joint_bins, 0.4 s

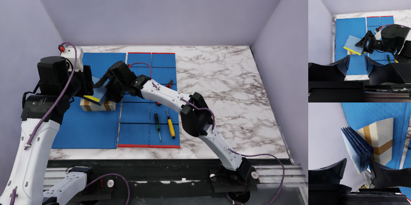R joints 51 145 131 -21 -8 83, 392 254 123, 39 70 -59, -29 -51 -81, 75. L joints -7 63 73 -42 -1 -1, 316 275 296, 84 -7 -54, -10 -100 -1, 48. Camera -94 40 851, 49 -3 -87, -6 -100 0

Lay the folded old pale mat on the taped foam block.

128 129 130 125 128 128 242 128 128 128 128 128 128 153
